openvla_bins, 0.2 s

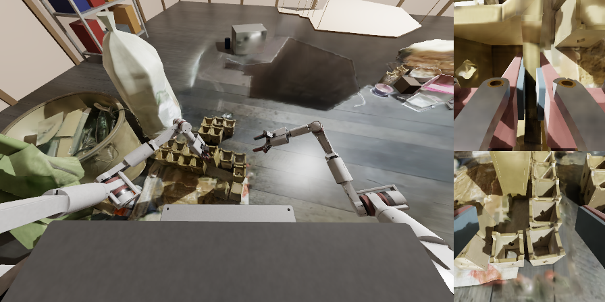R 155 -36 846, -78 24 58, 18 -80 57, 77. L -111 48 914, 36 56 74, -25 83 -51, 7. Base. Camera 1046, 0 -56 -83

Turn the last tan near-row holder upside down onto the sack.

129 118 112 129 103 152 255 140 107 99 115 149 106 0 128 128 128
